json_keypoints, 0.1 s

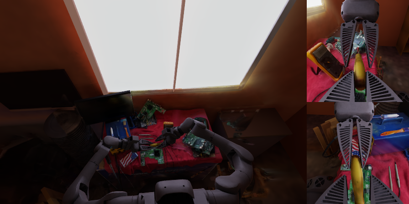R 429 33 202, -4 67 -74, 100 7 0, 49. L 420 79 200, 9 -86 -50, -99 -11 0, 23. Camera -58 60 1324, 63 -1 -78, -6 -100 -3
{"right": {"points": [434.2, -47.1, 291.0, 394.7, 30.8, 201.8, 463.6, 35.3, 201.9]}, "left": {"points": [409.5, 182.6, 260.6, 398.9, 77.1, 200.3, 442.1, 81.8, 200.2]}}

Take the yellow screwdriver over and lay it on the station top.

{"right": {"points": [433.1, -47.0, 291.0, 392.3, 30.8, 201.8, 463.8, 35.5, 201.9]}, "left": {"points": [409.5, 182.5, 260.6, 410.5, 78.3, 200.3, 430.4, 80.4, 200.3]}}
